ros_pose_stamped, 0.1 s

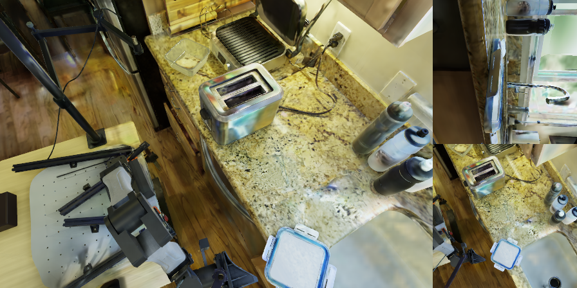R 229 -476 35, 97 -22 -7, 7 -1 100, 50. Camera 156 -398 826, 22 40 -89, 88 -48 0
pose: {position: {x: 0.2290, y: -0.4762, z: 0.0351}, orientation: {x: 0.570, y: 0.460, z: 0.424, w: 0.533}}
gripper: {position: 0.0501}

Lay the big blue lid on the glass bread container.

pose: {position: {x: 0.2316, y: -0.4730, z: 0.0306}, orientation: {x: 0.575, y: 0.456, z: 0.434, w: 0.523}}
gripper: {position: 0.0504}
